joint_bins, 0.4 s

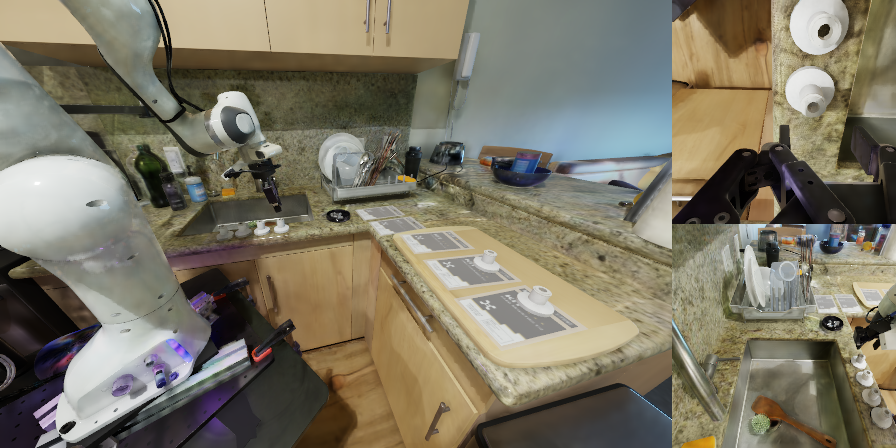R joints -2 -15 29 -155 -7 147 66, 397 159 264, 18 -13 -98, 58 82 -1, 51. Camera 41 -440 534, 66 60 -46, 66 -75 -2

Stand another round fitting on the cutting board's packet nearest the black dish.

128 128 128 128 128 128 127 154
